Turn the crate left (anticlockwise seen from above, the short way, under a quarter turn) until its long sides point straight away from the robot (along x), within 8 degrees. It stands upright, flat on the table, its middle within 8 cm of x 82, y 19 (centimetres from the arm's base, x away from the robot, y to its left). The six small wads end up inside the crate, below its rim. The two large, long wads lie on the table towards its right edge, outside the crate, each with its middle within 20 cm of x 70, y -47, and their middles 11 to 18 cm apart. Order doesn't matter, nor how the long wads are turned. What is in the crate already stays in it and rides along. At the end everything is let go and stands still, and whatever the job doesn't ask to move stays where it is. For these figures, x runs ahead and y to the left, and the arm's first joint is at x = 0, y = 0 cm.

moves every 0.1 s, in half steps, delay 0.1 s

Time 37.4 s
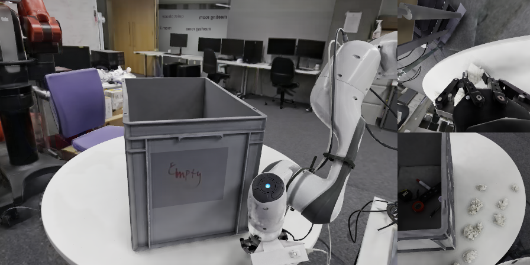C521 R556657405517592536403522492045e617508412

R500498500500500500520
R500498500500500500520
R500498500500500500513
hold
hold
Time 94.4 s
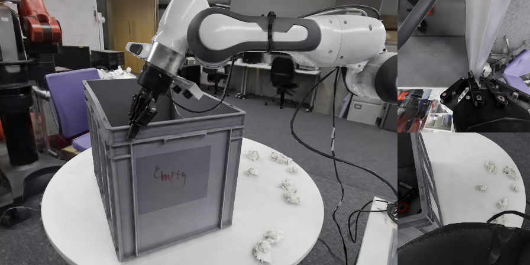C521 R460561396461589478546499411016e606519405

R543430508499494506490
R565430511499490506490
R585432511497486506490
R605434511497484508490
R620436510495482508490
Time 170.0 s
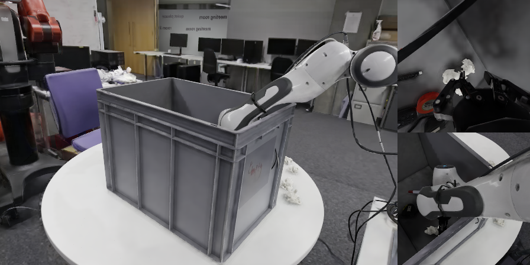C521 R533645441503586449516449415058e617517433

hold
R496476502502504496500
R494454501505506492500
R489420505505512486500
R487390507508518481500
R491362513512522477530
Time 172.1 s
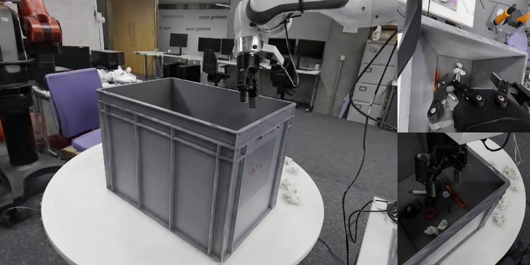C521 R543556457505590457449465421088e639494421

R582412579514546483500
R579434574514544483500
R573452570512540485500
R553470552509530487500
R555480552509530487500
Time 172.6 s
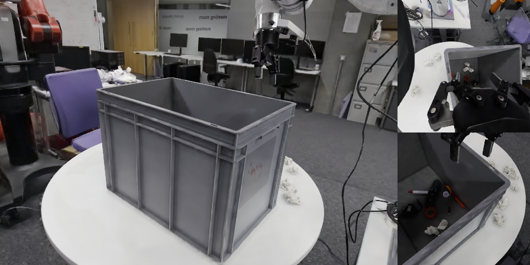C521 R557540469501592460431472434088e646491421

R560486558510534485500
R569488567510536485500
R561490554509530487500
R563500555507532487500
R565512555507536487500
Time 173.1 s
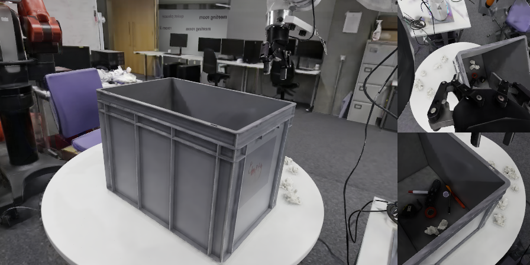C521 R567537479499592462420476445088e649490422

R572524562507538487500
R561524549507532489500
R558540546507532489500
R552554542507534489500
R554570544507538487500
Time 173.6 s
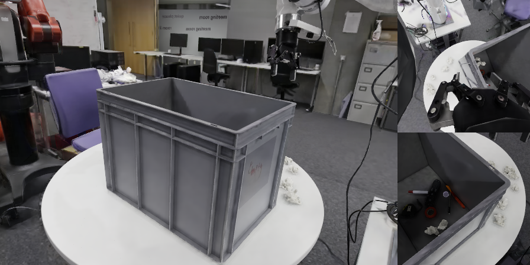C521 R576541489497592462411480458088e652490423

R547560535507532489500
R545566531507530489500
R544572527509530489500
R543584529509534489500
R538570520509528491500
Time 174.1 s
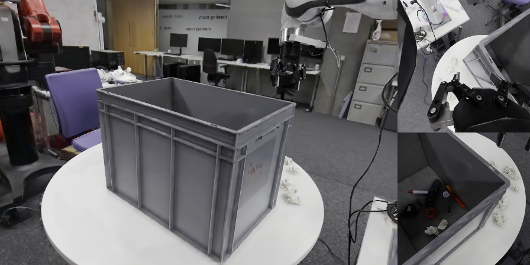C521 R583552495495592462405484473088e654489423

R538574518507528491500
R539578516507528491500
R540588518507530489500
R535572514507526491500
R533576511507524491500
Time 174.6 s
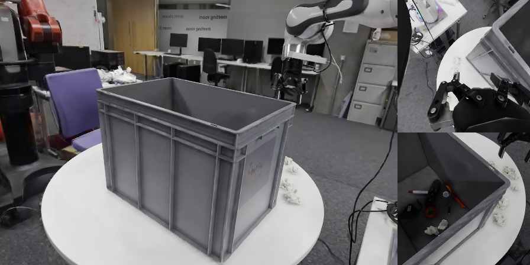C521 R587565499493593463402486485088e655489423

R531580511507526491500
R533590513507528489500
R529574511507524491500
R529578511507524491500
R527584513507526491500
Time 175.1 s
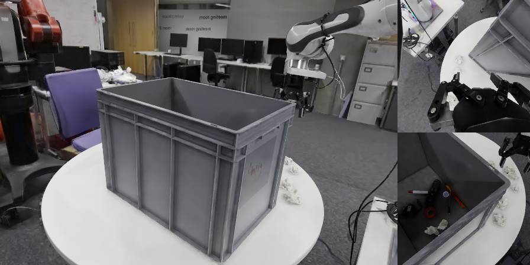C521 R592580501492593465401490497088e655489424

R527594515505528490500
R523580512505522490500
R521582512505524490500
R519586512505524492500
R519594512505528492500
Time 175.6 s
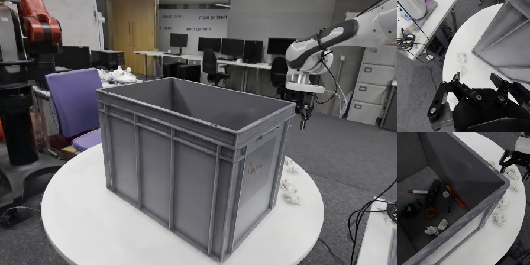C521 R596594503492594466400494507088e654490426

R517578508505524494500
R517580508505524492500
R517584508505524492500
R517592510505526492500
R515578508505524494500
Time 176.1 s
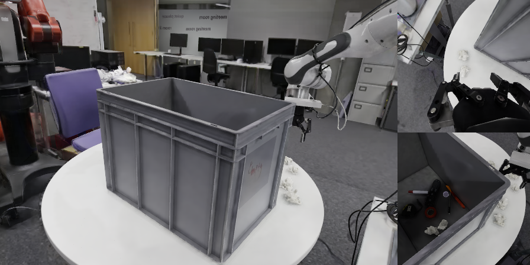C521 R599609505492594468402498518088e651492429

R517582508503524494500
R517584510505524492500
R521592510505526492500
R517576508505522492500
R517576506505522492500
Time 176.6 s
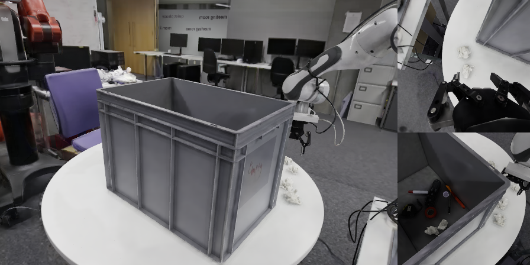C521 R602624506492595469404501528088e647496433

R515570508505522492500
R513566507505522494500
R514560505505520494500
R512546505505516494500
R510538505505514494500
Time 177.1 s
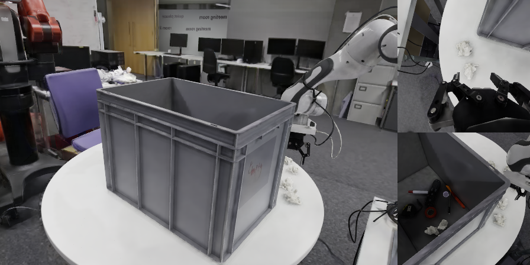C521 R604635507491595470407503536088e644499437

R508532503504512496500
R508528503504512496500
R508526503504512496500
R508524503504512496500
R506524503504512496500
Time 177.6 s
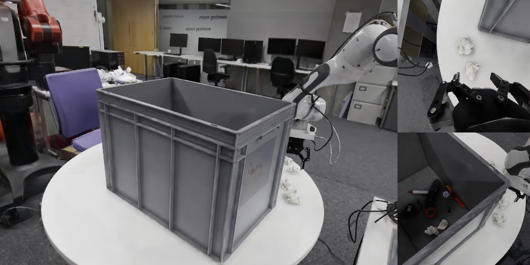C521 R605641507492595471408504539088e642502440

R506524501504512496500
R504520500504510496500
R504514500504510496500
R502510500504508498500
R502506500504508498500
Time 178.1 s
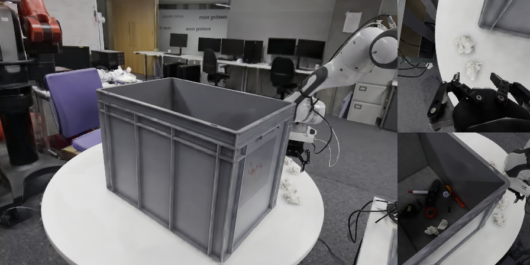C521 R606644508492595471409505542088e641503441

R500504500504508498500
R502504500504506498500
R500504498504506498500
R500502496
R502498496
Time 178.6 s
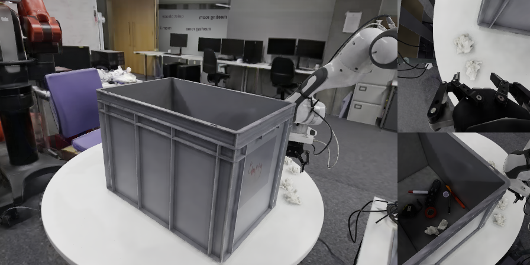C521 R606645508492596473410505544088e641503441

R502496496
R502494498
R502492498
R500492498
R500494498
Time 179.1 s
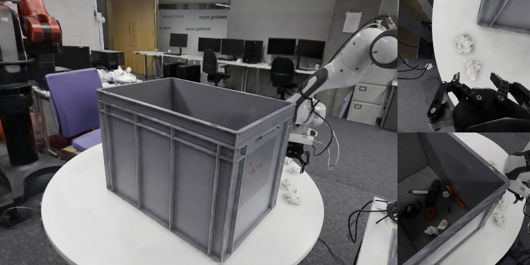C521 R606645508492596474411505545088e641503441

hold
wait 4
R502512502
R502520504
R501530508
R501540512
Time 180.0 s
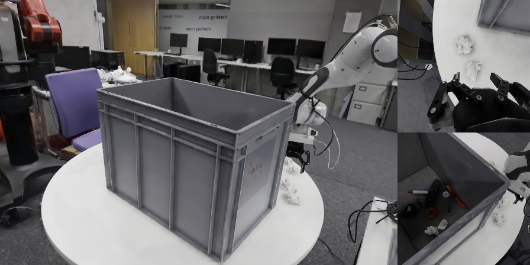C521 R606644507492596474411505545088e641503440

R499552508
R495558506
R492558503
R490552503
R489542505
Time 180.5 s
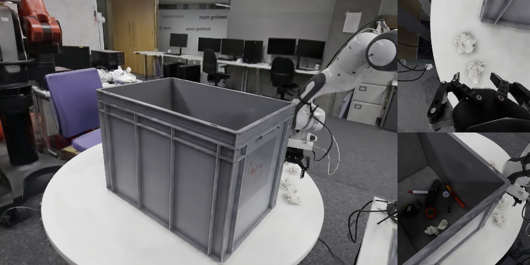C521 R607651506494596474411506545088e639505443

R489536507
R491532507
R491532507
R491532507
R489532507
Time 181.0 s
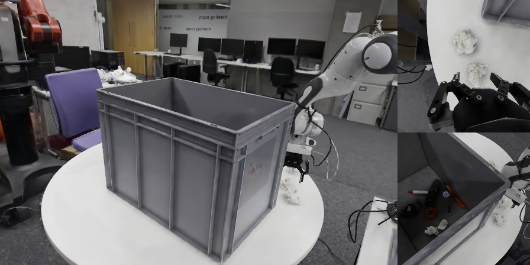C521 R606655505494596474411507545088e638507444

R491528507501498506460
R491522509501498506460
R493518511501498506460
R493514511499498506460
R493514509499498506460
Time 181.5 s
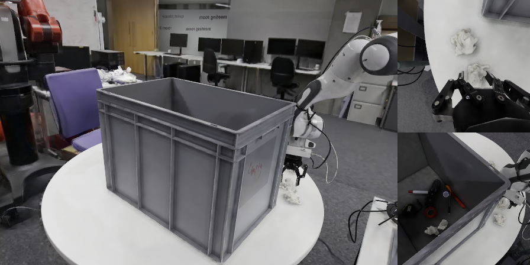C521 R606658505494596474411507546059e637508445

R493514509499498506460
R495512510500498504460
R495512510502498502466
R495512508500498500467
R497512508500500500467
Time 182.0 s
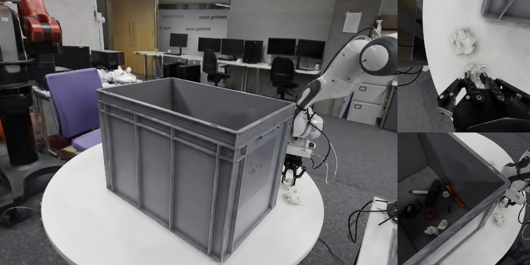C521 R605658505491596474411504545033e637509446

R497512506
R498512504
R500512504
R500512504
R500512504
R500512504
R500512504
R500512504
R500512504
R500512504
R500512504
R500512504
R498478504
R496446504500498500490
R492404503502496502490
R492366499
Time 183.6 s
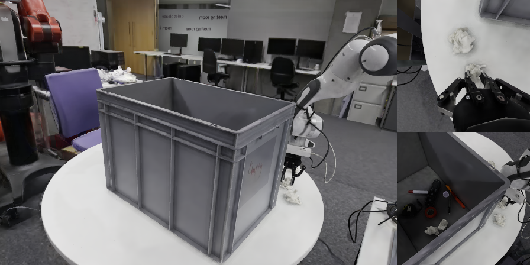C521 R604656507490596475411503546033e638508445

R493332493500494500490
R493316487500494498490
R500360482
R500362476501498494490
R501364472499498494490
